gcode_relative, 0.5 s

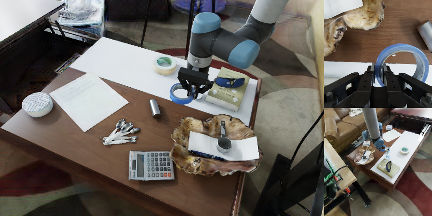R 569 70 100, 0 0 -100, 97 26 0, 12. Camera 337 610 691, 37 -53 -76, -81 -59 3

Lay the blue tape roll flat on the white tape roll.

G91 G1 X3.9 Y-4.5 Z46.5 A0.0 B0.0 C0.0 S0.0
